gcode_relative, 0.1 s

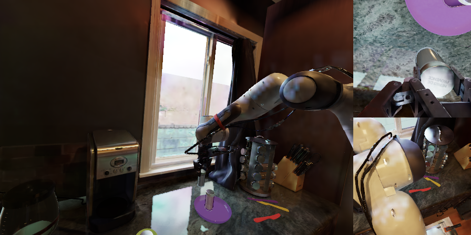R 639 18 129, 1 -2 -100, -11 99 -2, 45. Camera 41 577 528, 86 -51 -10, -50 -86 8

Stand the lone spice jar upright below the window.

G91 G1 X4.6 Y0.0 Z-4.5 A0.0 B-0.2 C0.0 S4.7
